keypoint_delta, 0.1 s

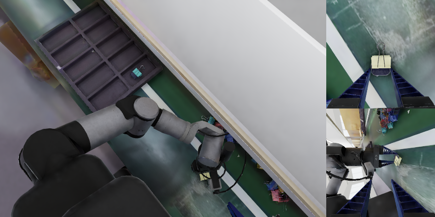R 248 872 -120, -43 36 83, 17 93 -32, 48. L 182 1000 4, 7 94 -34, -98 0 -19, 50. Camera 1015, 0 96 28, 100 0 0

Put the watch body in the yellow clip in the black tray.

R500500500499496502501504499 L500499499542500510457500493
